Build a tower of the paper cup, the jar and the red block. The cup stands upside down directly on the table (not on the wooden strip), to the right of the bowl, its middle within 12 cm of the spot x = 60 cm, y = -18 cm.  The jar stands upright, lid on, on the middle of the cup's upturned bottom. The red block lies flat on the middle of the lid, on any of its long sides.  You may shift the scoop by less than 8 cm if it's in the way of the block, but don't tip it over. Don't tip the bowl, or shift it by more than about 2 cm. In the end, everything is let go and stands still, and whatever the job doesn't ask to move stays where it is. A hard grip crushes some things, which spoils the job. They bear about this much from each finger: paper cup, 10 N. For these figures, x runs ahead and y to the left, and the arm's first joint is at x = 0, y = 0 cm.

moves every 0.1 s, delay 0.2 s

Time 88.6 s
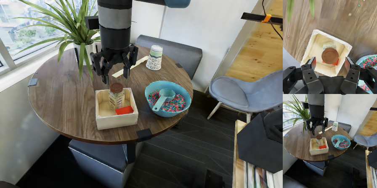C541 R487566339500600500579500562062

R501543499500491500500
R501541498500492500500
R501532498500495500500
R501518498
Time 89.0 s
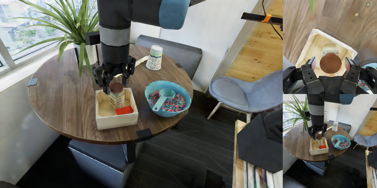C541 R486577339500600500573500569062

R502509499
R501502499500499500460
R501502499500500500460
R501501499500500500460
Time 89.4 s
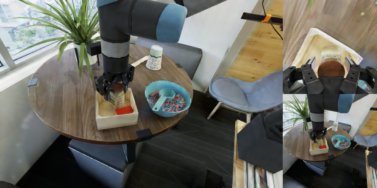C541 R487583339500600500571500571061

R502502499500500499460
R502502499500499499460
R501501499500499499460
R501502499500500500460
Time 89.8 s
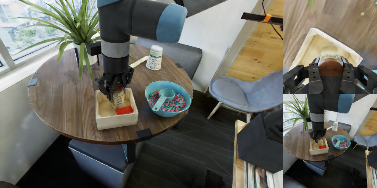C541 R486583339500600500571500571040

R501502499
R501501499
R501501499
R501502499
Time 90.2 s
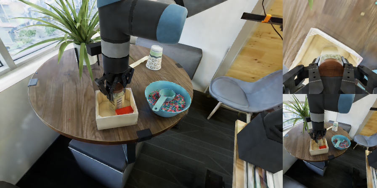C541 R486583339499600500571500571040

R501502499
R501501499
R501501499
R501502499
R501488499
R501475499
R501451499
R500437499
R502427508500505501490
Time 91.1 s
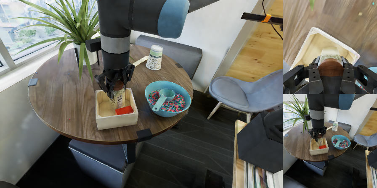C541 R487578338501600500571500570040

R505428516501510501490
R514443536501523501490
R520456549501532501490
R526476563500540501490
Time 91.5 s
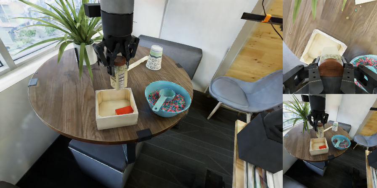C541 R489553343501600500578499562040

R527485565500542501490
R529493567500543501490
R529494567501543501490
R529496566501542501490
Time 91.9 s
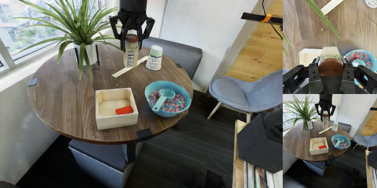C541 R499548366501600500599499515040

R528497566501542500490
R529499566500541501490
R529500567500540501490
R529504566500537501490
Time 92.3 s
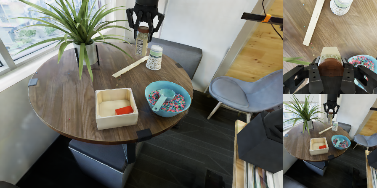C541 R508548387501600500595499469040

R527505565501535500490
R521505551501526500490
R516504540501519500490
R507501520500509500490
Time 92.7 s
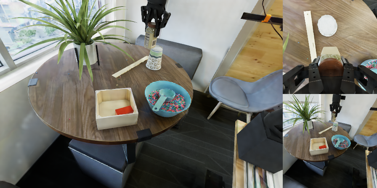C541 R519550412501600500569499427040

R503500510500504501490
R499498502
hold
R499497501
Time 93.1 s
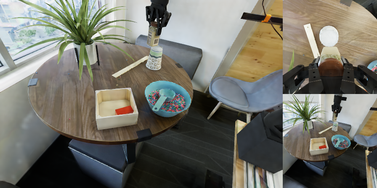C541 R521551417500600499563499422040

R500498501
R500498501
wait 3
R507499507
R515500514
R521504520
R521508520
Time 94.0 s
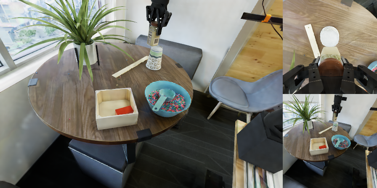C541 R523551419500600500563500422040

R513512513
R506514505
R501511499
R501507499
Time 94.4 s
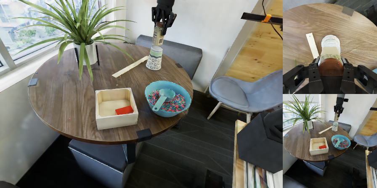C541 R528553424500600500563500422040

R500504499500500499528
R500503499500500499528
R500503499499500499528
R500503500499500500522
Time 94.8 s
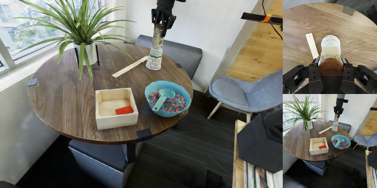C541 R528555424500600501563501422046

R500502500500500500510
hold
hold
hold
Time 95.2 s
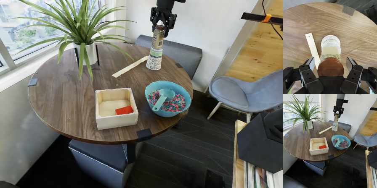C541 R528555424500600500563500422068

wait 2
R500485500
R500469500
R496450490
R492441480
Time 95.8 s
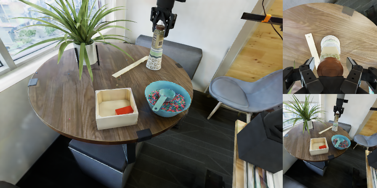C541 R528553424500600500563500422068

R483459456500500500500
R477482439499501500500
R473507426498503499474
R474512427496504498474
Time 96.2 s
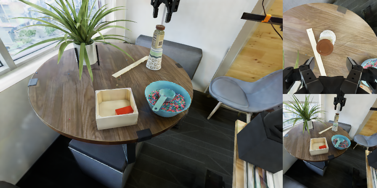C541 R523538411501600499563499422068

R474518428495505497475
R474520428494506496490
R474525429493507495500
R475527429493507495500
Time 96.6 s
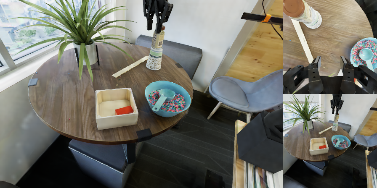C541 R515542389503600495559494419042

R475529429492507495500
R475530429493507495500
R476535432493507496500
R476539434494506496500
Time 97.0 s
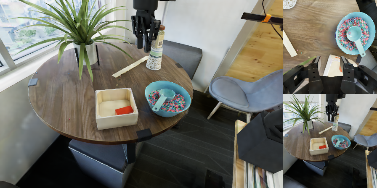C541 R506551363508599486551483415042

R478546441495504497500
R479552444496503497500
R485547459
R489538470
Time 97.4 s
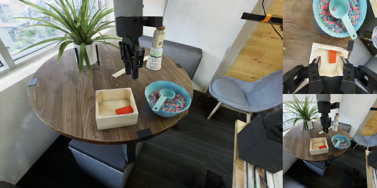C541 R498565341511597478544475414042

R496521487
R499511493
R501503499
R500502499
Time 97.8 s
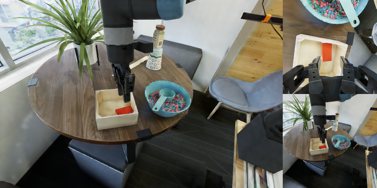C541 R494576331512597477543474413042

hold
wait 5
R500512499
R500524499
R500538498
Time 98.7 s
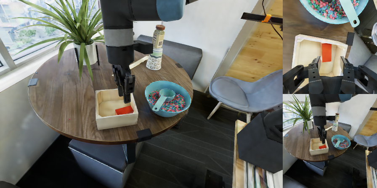C541 R494577331512596477543474413042

R501543498
R500534501507501503500
R499521504514501507500
R497508507519500509500
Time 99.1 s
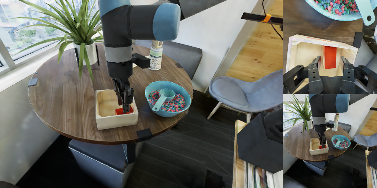C541 R494590330511597477543475413042

R497503507519500509500
R498499505512500506500
R500497502506500503500
R501496501500500500460
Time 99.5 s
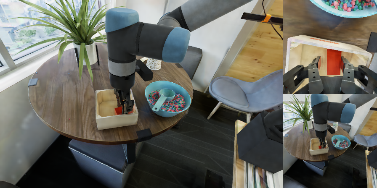C541 R493594332502600497544497410042

R501496501500500500460
R500496501500500501460
R499496501501500501473
R500497501500500500473
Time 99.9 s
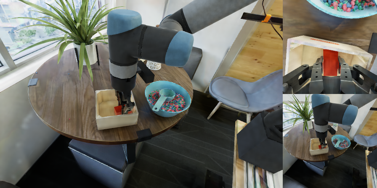C541 R493594333500600500544499410028

R500498501500500500473
hold
hold
hold
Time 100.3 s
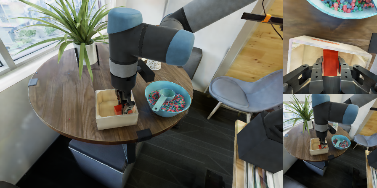C541 R493593333500600500544500410028

hold
R499485500
R497471500
R495447500
R494434501
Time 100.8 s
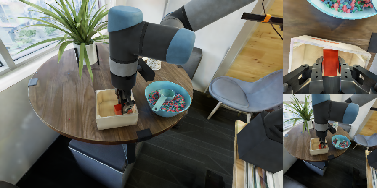C541 R493591333500600500544500410028

R499426513500498500490
R504429525500496500490
R512440543500494500490
R516448551500493501490
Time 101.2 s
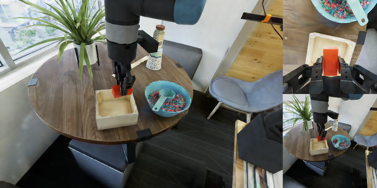C541 R492568335501600500545500411028

R521458560500492500490
R522462563500492500490
R523465566500492500490
R524467566500492501490
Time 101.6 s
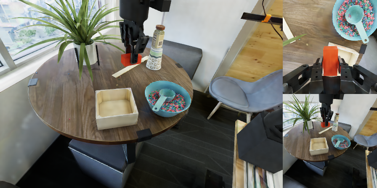C541 R499549356501600500554499416028

R524470567500492501490
R524474568500492500490
R524481570500493500490
R525485571500493500490
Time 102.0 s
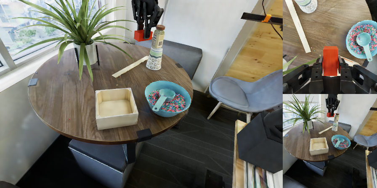C541 R507539377500600500561500421028

R524493572500494500490
R523497572500495500490
R518502558500496500490
R514504545
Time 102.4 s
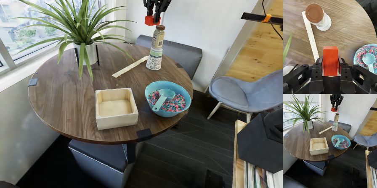C541 R516533402500600500567500426028

R507505522
R503504511
R500504501
R499503501
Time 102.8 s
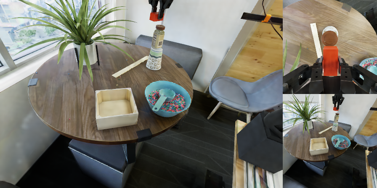C541 R520534416500600500569500428028

R499503501
R499503501
R500503500
hold
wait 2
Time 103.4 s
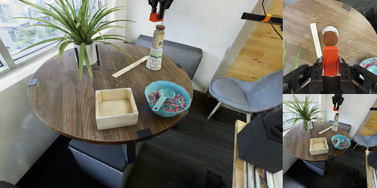C541 R520534417500600500569500428028

hold
R507501508
R514502515
R521506521
R522509521
R515511514
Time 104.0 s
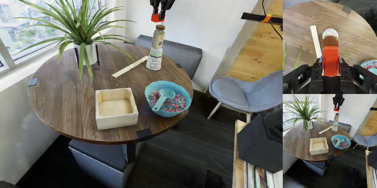C541 R523535420500600500569500428028

R507512506
R501507499
R501504499
R500500499500500500523
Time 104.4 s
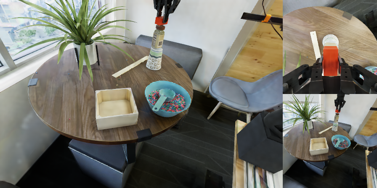C541 R528540425500600500569500428028

R500499499500500500523
R500499499500500500523
R500499500500500500516
hold
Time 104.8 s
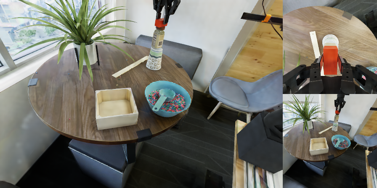C541 R528540424500600500569500428047

hold
hold
R500489500
R500479500
R500462500
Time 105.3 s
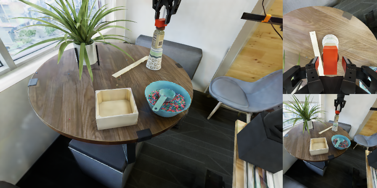C541 R528540424500600500569500428050

R500453500
R500456500
R500466500
R500483500
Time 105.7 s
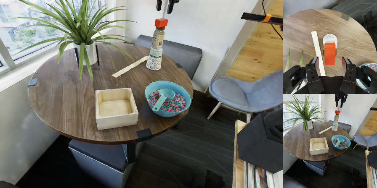C541 R528527424500600500569499428050

R500491500
hold
hold
hold
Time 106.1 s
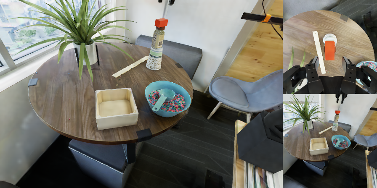C541 R528521424500600500569500428050

hold
hold
hold
hold
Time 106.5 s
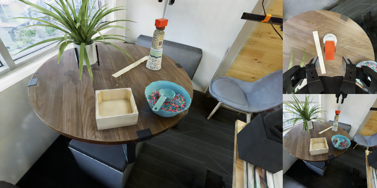C541 R528521424500600500569500428050

hold
hold
hold
hold
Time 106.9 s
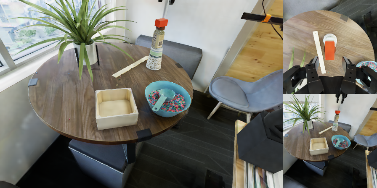C541 R528521424500600500569500428050

hold
hold
hold
hold
